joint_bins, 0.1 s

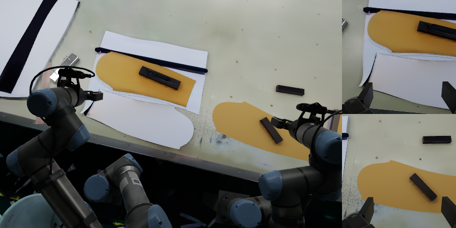R joints -73 -54 -112 -76 81 16, 376 -396 417, 48 -1 -88, -3 -100 0, 88. L joints -44 -53 -112 -85 70 39, 371 392 411, 47 0 -88, 3 -100 1, 88. Camera 84 10 1261, 28 5 -96, 16 -99 0

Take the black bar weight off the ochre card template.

128 127 127 128 127 137 255 128 128 128 128 128 128 255
